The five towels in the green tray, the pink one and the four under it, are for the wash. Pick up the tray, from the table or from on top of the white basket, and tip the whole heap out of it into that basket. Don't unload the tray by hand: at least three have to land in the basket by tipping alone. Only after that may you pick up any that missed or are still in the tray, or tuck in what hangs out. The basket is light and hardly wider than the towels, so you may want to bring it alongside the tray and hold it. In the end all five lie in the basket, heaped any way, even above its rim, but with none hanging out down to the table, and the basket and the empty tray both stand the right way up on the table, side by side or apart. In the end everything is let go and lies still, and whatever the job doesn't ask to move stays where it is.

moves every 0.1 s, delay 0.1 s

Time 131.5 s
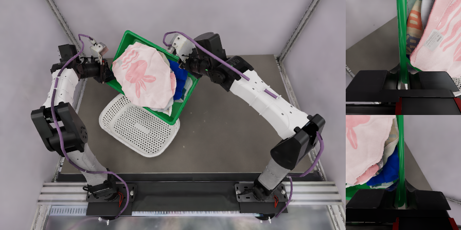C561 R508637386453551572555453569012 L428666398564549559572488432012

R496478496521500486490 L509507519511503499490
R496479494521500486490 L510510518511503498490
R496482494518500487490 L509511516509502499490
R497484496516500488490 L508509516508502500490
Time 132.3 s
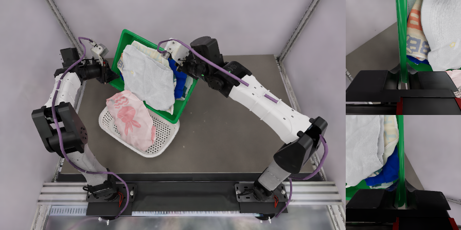C561 R507634386456546577552443564012 L429666400566544561571491430012

R498489498511500491490 L506507512505502501490
R499491500509500493490 L504506512504501501490
R499496501505500495490 L502506511504500502490
R499501502502500497490 L501507509
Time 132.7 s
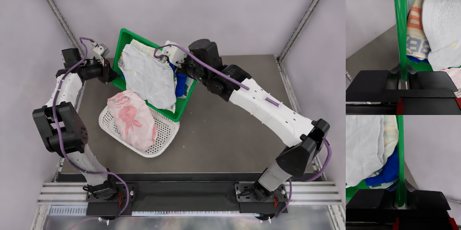C561 R507630384458541581548434558012 L430666402567541562570493429011

R499504502 L500508507
R499504501 L498507505
R498504501 L496505503
R497504501 L495503502
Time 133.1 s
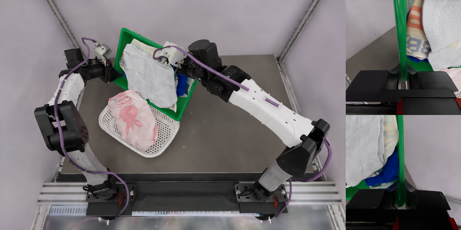C561 R508630385460541582547432557012 L432667403567540562570493429011

R497503501 L494502502
R497503501 L495502501
R497504501 L495502501
R497504501 L495502501
R497503500 L495501501
R498502500 L497500501
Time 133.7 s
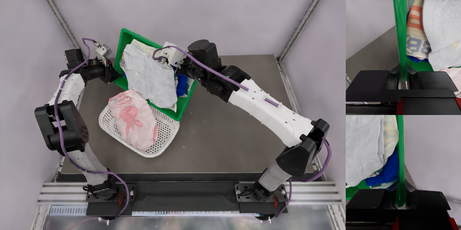C561 R507630385460541582546432557012 L432668403567541562570493429011

R498502500 L498500501
hold
hold
hold
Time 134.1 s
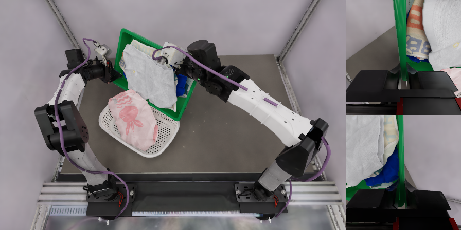C561 R507630385460541582546432557012 L431669403566542562571494429011

L500498500
L500498500
L500498500
L501498500
L501498500
L501498500
R500498497502501498490 L503499502502502499490
R499497494505501497490 L504500503504502498490
R497494490509501494490 L506503505507502496490
R496492486513502491490 L509505507510503494490
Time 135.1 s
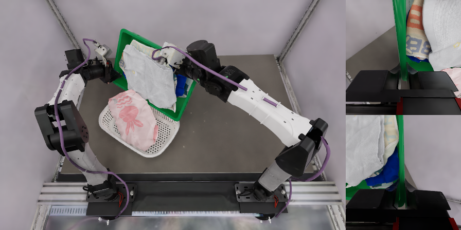C561 R506630384460541582546432557012 L431669404566542563571495429012

R495490481518502488490 L511503507512503492490
R495484478521502486490 L512497509513504491490
R497478475523502485490 L515490508514505490490
R496475473524502484490 L516487508514505489490
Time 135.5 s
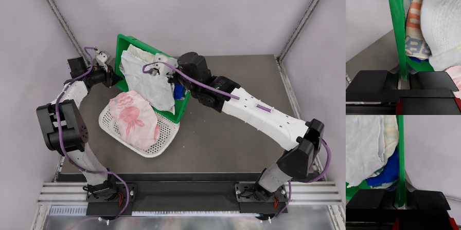C561 R502631379465534587540422547012 L431675405567533567570500429012

R494476472523501484490 L515488506513505489490
R492478472523501483490 L514490504512504489490
R492481472522502483490 L513490504512504489490
R491483472521502484490 L512489503512504489490
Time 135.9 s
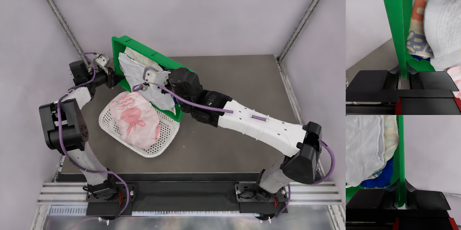C561 R497627372469522592529410532012 L433675406569521569570504429012

R492484472521502485490 L512485503513505489490
R493485472521502486490 L511482503514504490490
R493487472520502487490 L509480503514504491490
R493488472520502487490 L508479502514503491490
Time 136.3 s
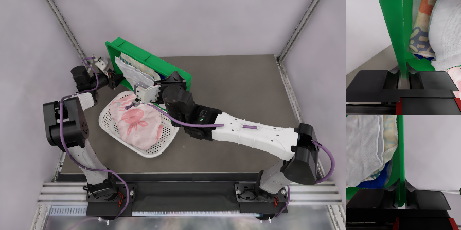C561 R493625365470511595520404518012 L434674407572510569569507428012

R492486472519503488490 L507477502513503492490
R490487471519503488490 L505476501512502493490
R489480471517503489490 L503469499511501493490
R489475471516503489490 L501463496511501493490
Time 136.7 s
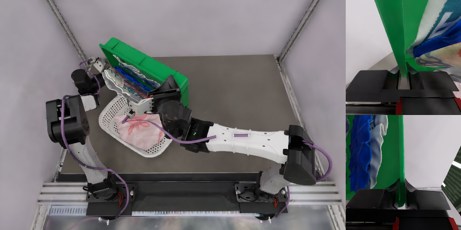C561 R489621358471498596510401501012 L435669408573497568568512427012

R491470474512502492490 L499460492508501494490
R492467477509502494490 L497458490506501495490
R495473483505501496490 L498467490503501497490
R497480487504501497490 L497473492502500498490
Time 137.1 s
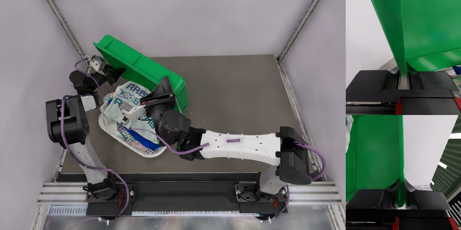C561 R485613351472490596503401490012 L436660407574488566567514428012

R500489491 L499482495
R501495494 L500490497
R502497495 L501492497
R502497495 L501492497
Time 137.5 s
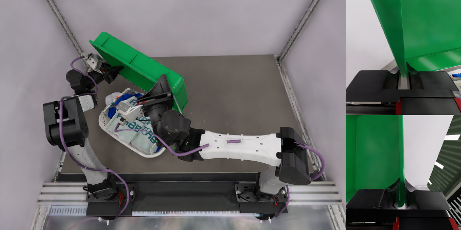C561 R485611350472488595502401489012 L435657407574487567568515428012

R502498495 L501492497
R502499496 L500494498
R502500498 L500497499
R501502500
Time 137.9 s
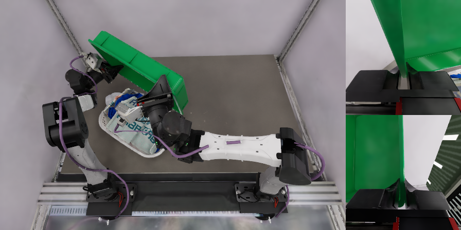C561 R485610349472487595502401487012 L435655406574487566567516428012

R501502500
R501502500
R501502501
R501502501
R501502501
R501502500
R501502501
R501502501
R506500508497500502490 L501497505497501501490
R511497516495501505490 L503494510496501503490
R520494527491501509490 L507489517494501506490
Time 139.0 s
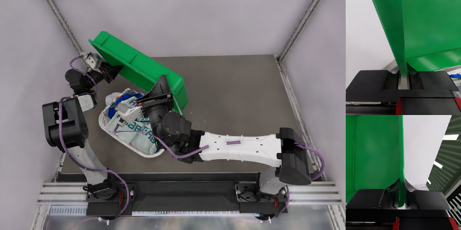C561 R485610349473488595502401488012 L436656406574488566567514427012

R528490535489501512490 L510482523494501509490
R526491529491501511490 L508483519497500508490
R530496530488502512490 L510487517495500508490
R533502532486502514490 L511494515493500509490
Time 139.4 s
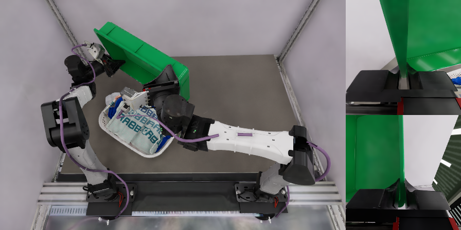C561 R490607357473493596509401496012 L438653411577497564563512424011

R528504529487502513490 L508495514495499508490
R535507528486502514490 L512496513494499508490
R541513527484504515490 L518503510493500508490
R540514525486505513490 L516503508494500507490
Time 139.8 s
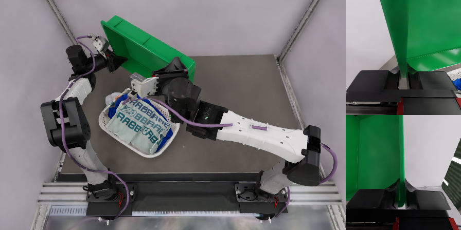C561 R496606364472501596518402507012 L441653413577507563562510422011

R544516524485505514490 L520503508494501506490
R547521523484506514490 L523506506494501506490
R546522522485507514490 L523505506495502505490
R550525521484508513490 L526507505494502505490
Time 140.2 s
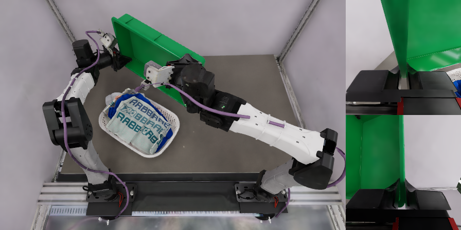C561 R505608369469510595528406519013 L446654414576517562562508422011

R552529520484508514490 L529509504494503504490
R552531519484508513490 L528511503494503504490
R555534518484509514490 L531510501494503504490
R556536516484509515490 L531509500495504504490
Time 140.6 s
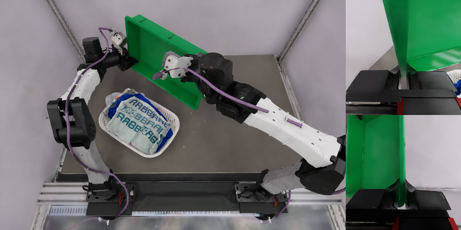C561 R516611373468519593535411530013 L453657414575527560562505421011

R553536515484509515490 L530506500496504503490
R554537514484509515490 L530504500496504503490
R555538514483509515490 L531503500496504503490
R553537513484509515490 L531501500497504503490
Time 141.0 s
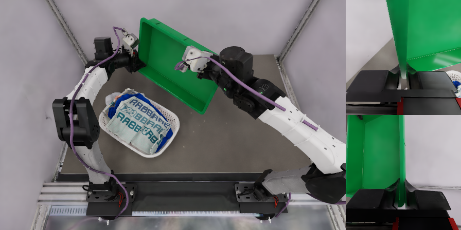C561 R528617376466527590543420541013 L461661411574536557561501421011

R553539512483508515490 L531502499496503503490
R553542511482508516490 L531502498496503503490
R550541511482508515490 L529501499496502503490
R550544509481508515490 L529502498496502503490
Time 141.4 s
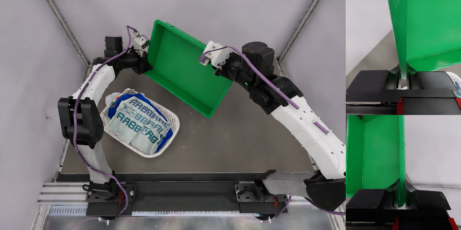C561 R540623379462534586551430550013 L469663409571545553561498421011

R549546508480508515490 L529503496495501504490
R546546507481508515490 L527503497495501503490
R547549504479508515490 L528505496495501503490
R548552502478509515490 L529506495494500504490
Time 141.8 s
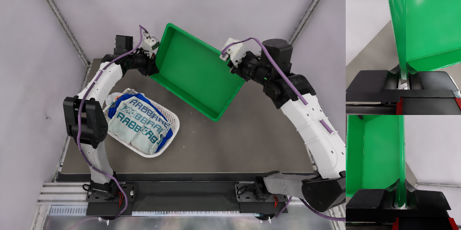C561 R550629381458540581556441558013 L476666405568554549562495421012

R546552501478509515490 L529507494494501503490
R547556500477509515490 L528509494493500504490
R546560500476508515490 L528512492493499504490
R544561500476508515490 L527513492493499504490
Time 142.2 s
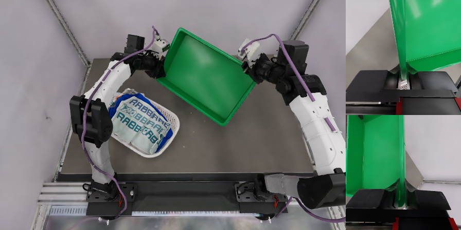C561 R561636381454545576560452564013 L484668401565562544562491422012

R544564498475508515490 L526516491492498505490
R544566496474508515490 L527516492492498505490
R542565494474508514490 L527514492492498504490
R541568492473508514490 L527516491492498504490
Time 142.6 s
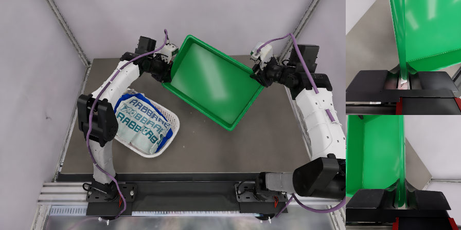C561 R570645381448549570562466571013 L490673397560570539564487425012

R540570490471508515490 L527517490492498504490
R537567488472508514490 L525515492493498503490
R537568486471508514490 L526515491493498503490
R537567483470509513490 L528515490493498502490
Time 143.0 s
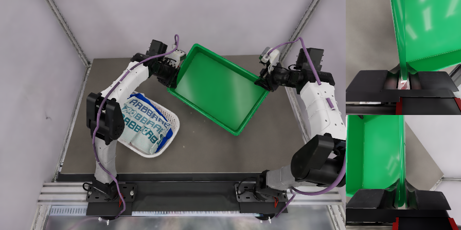C561 R578659382441554560562482576013 L496680392553578532568483429012

R534559483472509511490 L526511492494498501490
R534561481471509511490 L527513493494498499490
R533563478470510511490 L527514494494498499490
R530558477471510510490 L525511496496499498490
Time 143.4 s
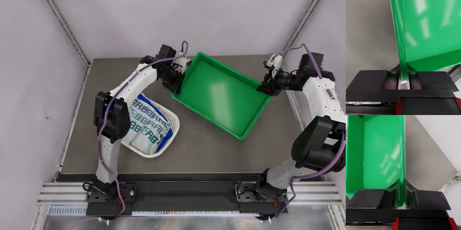C561 R583668382437556554560492579013 L499686388548583527571481432012

R529563475469511511490 L524515497496499497490
R526565473467511510490 L523517497496498496490
R523554477472511508490 L520513499498499495490
R522554477474510507490 L520521499497499495490
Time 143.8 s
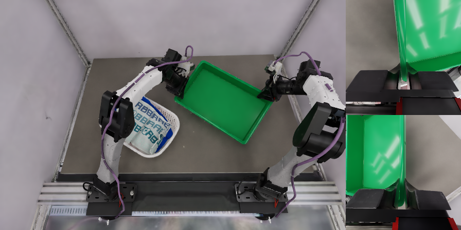C561 R587681380433559545560508580013 L502692386546586523573478435012

R521550478476510505490 L520525497497499494490
R521546478477510504490 L520524497497499494490
R519546478478510504490 L518525498497499494490
R518542478480511503490 L517522500498500495490
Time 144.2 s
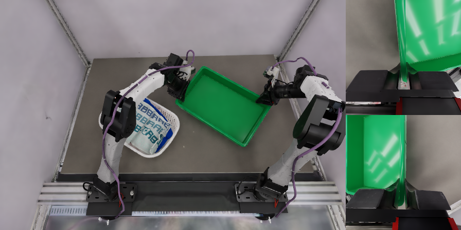C561 R588690380431560540559515579013 L504697385546586522574477436012

R518539479482511503490 L516521500499500495490
R517538479482511502490 L515520499498500495490
R515539477482511503490 L514521497498500496490
R515540476481511503490 L513520496497500496490
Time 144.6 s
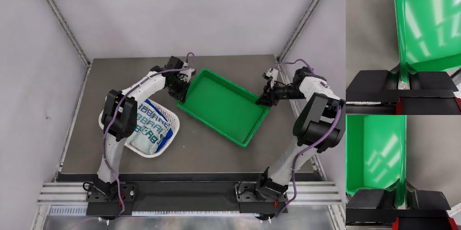C561 R589693381431561539559515580013 L505701386547585523574477436012

R514541475481511503490 L512520496497500496490
R514541475481511504490 L512520496497500496490
R514541475481512504490 L512520496497501496490
R514538476482511504490 L512518496497501497490
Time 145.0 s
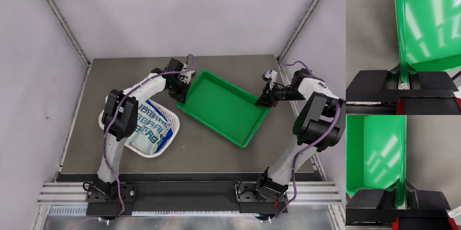C561 R589696380431561539559517579013 L505704386547585523574477437012

R514536477483511503490 L511516495497501497490
R514534478484510503490 L511515495497501497490
R513532478485510503490 L510514495496501497490
R513532478485510503490 L510513494496501497490
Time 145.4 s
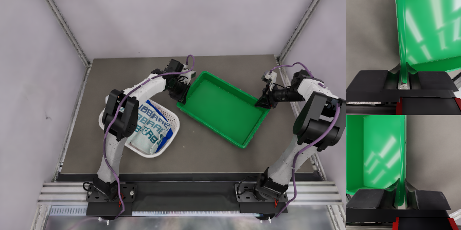C561 R590697380431561538560519578013 L505704386547585524574477437012

R513532478485509503490 L510513494496501497490
R512528481486508502490 L509511494496501497490
R511519488490506500490 L507507495497500498490
R508508494495504498490 L503504495
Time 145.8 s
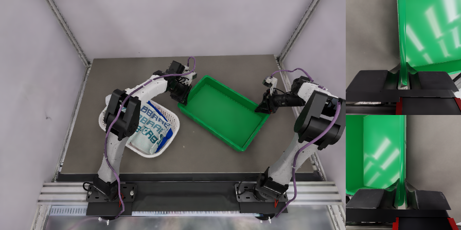C561 R591703375430562536563530572013 L507707386549584523573475436012

R506502498498502497490 L501502495
R506501499499502497490 L500502495
R505500500499501497490 L500502495
R505500500499501497490 L500502495
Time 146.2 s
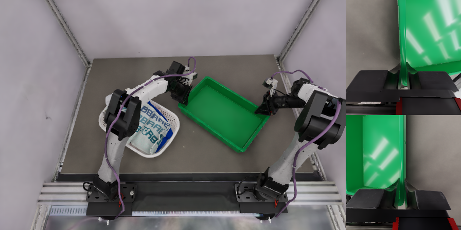C561 R591705374430562535564532570013 L508707386549584523572475436012

R505500500499501497490 L500502496
R505500500499501497490 L500502496
R505500500499501497490 L500502496
R505500500499501497490 L500502496
R505500500 L500502496
R504500500 L499502496
R503500500 L499502496
R503500501 L498502496
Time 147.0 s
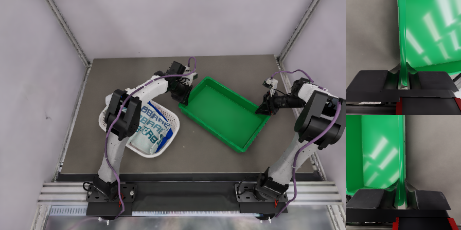C561 R592705374431563535564531570013 L508707386550584523572474436012

R502500501 L498502496
R502500501 L498502496
R502500501 L499502496
L499502496
R502500501 L499502496
L499502496
R502500501 L499502496
L499502496
R502500501 L499502496
R502501501 L500502497
R502502501 L500503498
R502501501501500499524 L500503498498500500521
R502500501501500499524 L500503498498500500521
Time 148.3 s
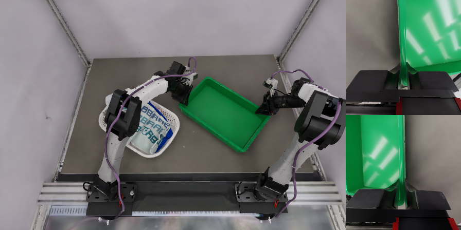C561 R592705374432564535565532569013 L509707385550584522572474436013

R501499502501499499526 L500502499499500501519
R487492507505496505507 L497499510504498503500
R482480512508493506500 L490488514507496504500
R481470516509492507500 L484480513508496504500
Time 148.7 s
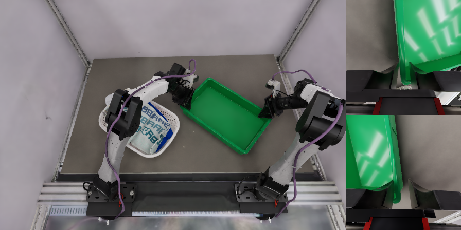C561 R598708372439572534572531562040 L510708381554583513569466436032

R490451516510492507500 L476466509508496505500
R497434516511492508500 L467451507509495505500
R504422510511492510500 L459433510511494504500
R496438504510491511500 L467437516513494503500
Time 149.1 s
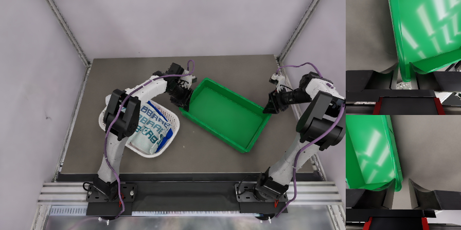C561 R605696375444574536574527562040 L505704377552585509570464438032

R496439497508490513500 L467432519515494501500
R481460495506489514500 L472437519515494501500
R475469500507489514500 L472436520515494501500
R470482503507490514500 L472430524516493500500
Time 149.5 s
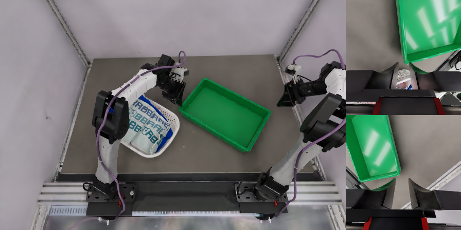C561 R612684373444575536574525562040 L497692377552584512572464440032

R468487506507491514500 L479437525517494500500
R470487510509491513500 L479436524517494499500
R471487512510492513500 L477436521516494500500
R473487513510493513500 L474432522516493499500
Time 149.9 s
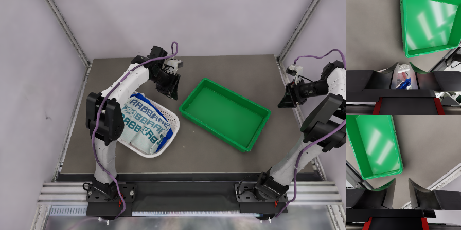C561 R611684371442575533572528563040 L493682380554583516573464441032

R475487514510494512500 L477439522517494500500
R478487514510496511500 L473439519517493500500
R483487512509498510500 L470439516516494501500
R488488510507501509500 L466435517516493500500
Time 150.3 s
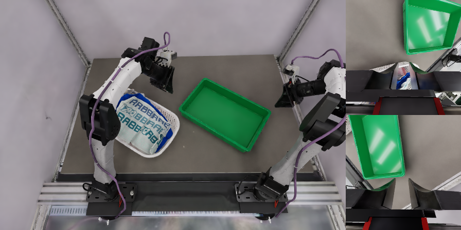C561 R606684372437571532567528569040 L488672382555581520574464443032

R492490507505502508500 L458434518517492500505
R494492506504502506500 L453438514517491501505
R497494504503501504500 L451442509516492502500
R499496502 L449447507515493502500
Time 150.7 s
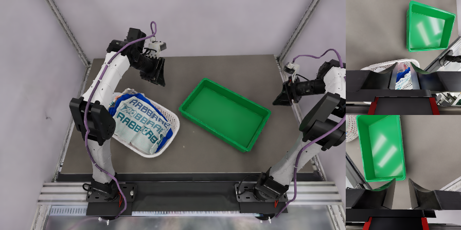C561 R604682374433566535566529570040 L478663384556579526576464446037

R500498501 L448451506515493502500
L445457504515493503500
L444463501514493504500
L445469499514494505500
